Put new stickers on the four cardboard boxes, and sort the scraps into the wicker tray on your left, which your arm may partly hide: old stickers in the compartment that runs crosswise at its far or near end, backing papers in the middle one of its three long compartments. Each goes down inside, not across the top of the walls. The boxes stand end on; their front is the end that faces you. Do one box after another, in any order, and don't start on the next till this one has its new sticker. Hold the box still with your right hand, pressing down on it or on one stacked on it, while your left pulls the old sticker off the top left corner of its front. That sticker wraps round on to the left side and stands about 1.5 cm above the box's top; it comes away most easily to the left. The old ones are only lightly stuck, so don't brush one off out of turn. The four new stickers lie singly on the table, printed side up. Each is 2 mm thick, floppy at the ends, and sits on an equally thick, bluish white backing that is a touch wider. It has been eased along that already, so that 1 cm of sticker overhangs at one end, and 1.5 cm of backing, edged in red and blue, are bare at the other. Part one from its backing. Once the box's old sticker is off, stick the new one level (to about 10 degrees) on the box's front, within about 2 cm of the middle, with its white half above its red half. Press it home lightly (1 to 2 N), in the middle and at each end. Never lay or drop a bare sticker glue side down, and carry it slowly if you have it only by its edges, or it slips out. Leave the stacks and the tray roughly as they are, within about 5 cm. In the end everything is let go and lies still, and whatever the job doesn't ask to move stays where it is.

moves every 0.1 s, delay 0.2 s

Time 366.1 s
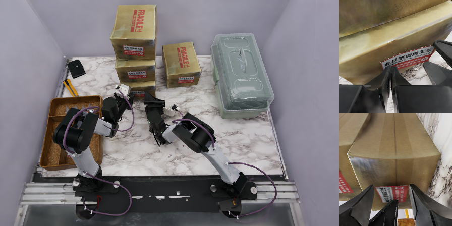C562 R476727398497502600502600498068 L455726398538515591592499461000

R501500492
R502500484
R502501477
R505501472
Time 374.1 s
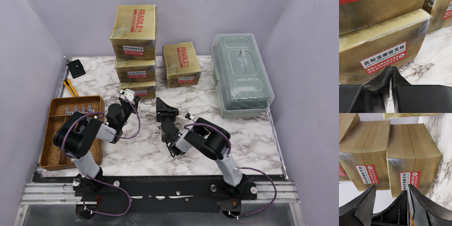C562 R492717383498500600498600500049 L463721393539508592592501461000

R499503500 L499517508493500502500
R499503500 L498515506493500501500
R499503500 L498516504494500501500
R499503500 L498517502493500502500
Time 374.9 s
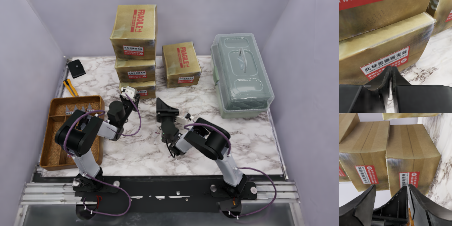C562 R492717383498500600499600500049 L463722396538510592592501462000

R499502500 L500510500496500501500
R499502500 L501506499
L501503500
hold
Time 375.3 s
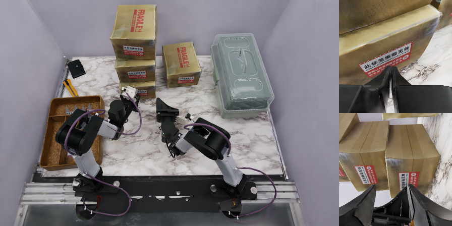C562 R492718383498500600499600500049 L462725396537514592593501462000

hold
L501497500
L501497500
L501498500
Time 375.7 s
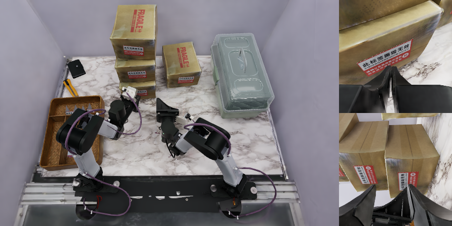C562 R492718383498501600499600499049 L462725396538515591592500462000

L500498500
L500497500
L500498500
L500498500
L500498502
L500498503
L500498506
L499498509
L498500508
L498503506
L498505504
L498506503
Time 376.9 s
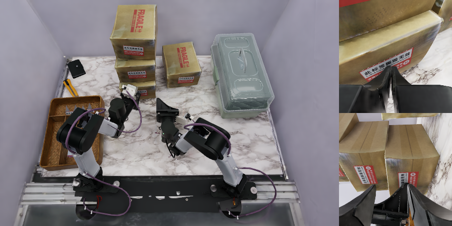C562 R492718383498501600499600499049 L463723399538512592592500462000

L498506502
L498506501
L498506501
L498505501
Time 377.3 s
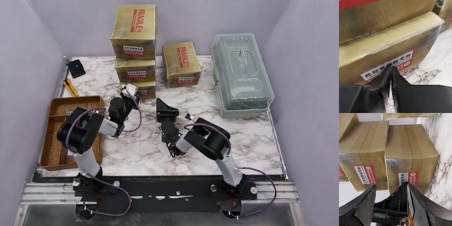C562 R492718383498501600499600499049 L463724399538513592592500461000

L498505501
L498505501
L498505501
L498505501
L497503501
L497501500
L498500500
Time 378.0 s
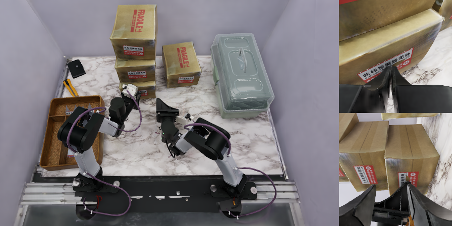C562 R492718383498501600499600499049 L463725399539514591592500461000

L498499500
L498498500
L499498500
L499498500
L499498500
L499498500
L499498500
L499498500
L494499486
L490500474
L490500472
L492492473
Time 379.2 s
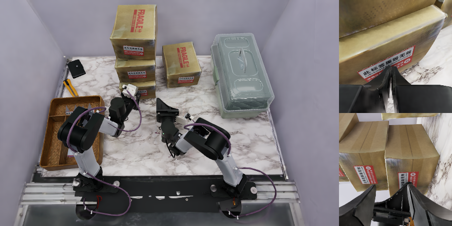C562 R492718383498501600499600499049 L461728396538517591592500462000

L495485478504501498500
L495486477503502498500
L497488482503502498500
L498490485502502499540
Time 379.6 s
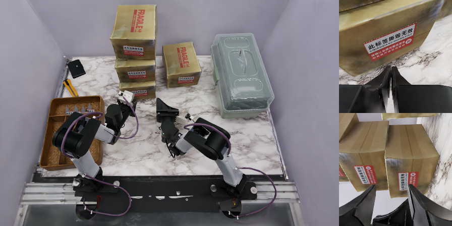C562 R492718383498501600499600499049 L458727389537517592593500463000

L499494486501502499540
L499495485501502499540
L499496486500502500522
L500498486499502500518
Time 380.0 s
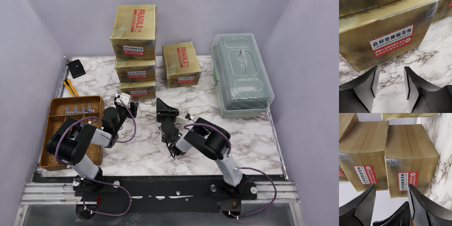C562 R492718383498501600499600499049 L457723386536514592593500463042

L500498487499502500509
L499498486
L500502488498503500500
L501504490498503501500
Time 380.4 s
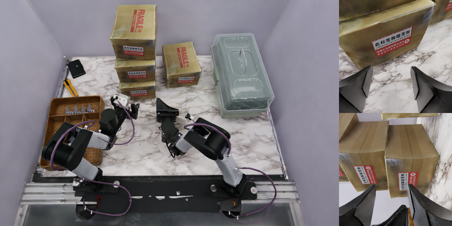C562 R492718383498501600499600499049 L456721384536512592593500463060

L502506492497503501500
L503508492497503501500
L504507492497503500500
L504505493498503500500
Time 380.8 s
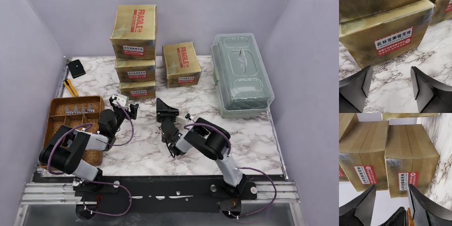C562 R492718383498501600499600499049 L455720383536513592593500464060

L504504494499503500500
L504502496
L504500497
L504499498
